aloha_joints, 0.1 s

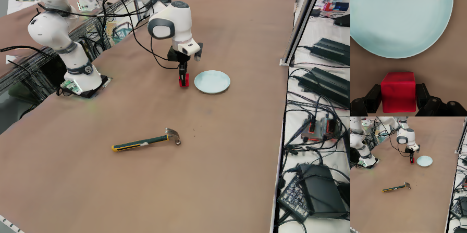R joints 14 23 5 -128 -3 150 5, 508 182 34, -1 -1 -100, 31 -95 1, 50. Camera 851 -533 646, -34 57 -75, 91 41 -11
[0.251, 0.409, 0.089, -2.231, -0.055, 2.614, 0.082, 0.80]

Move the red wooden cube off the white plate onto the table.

[0.243, 0.391, 0.095, -2.279, -0.053, 2.650, 0.066, 0.16]
